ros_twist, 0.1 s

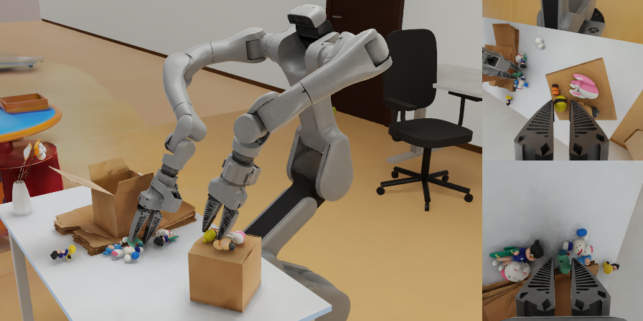R 429 -101 30, 43 -11 -89, 90 17 41, 43. L 358 261 190, 20 -30 -93, -32 88 -35, 40. Base. Camera 1038 1452 897, -51 -79 -34, -84 54 0

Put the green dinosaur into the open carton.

right_twist: {linear: {x: -0.001, y: 0.005, z: 0.000}, angular: {x: 0.00, y: 0.00, z: 0.00}}
right_gripper: {position: 0.039}
left_twist: {linear: {x: 0.000, y: 0.000, z: 0.000}, angular: {x: 0.00, y: 0.00, z: 0.00}}
left_gripper: {position: 0.042}
cmd_vel: {linear: {x: 0.000, y: 0.000}, angular: {z: 0.00}}
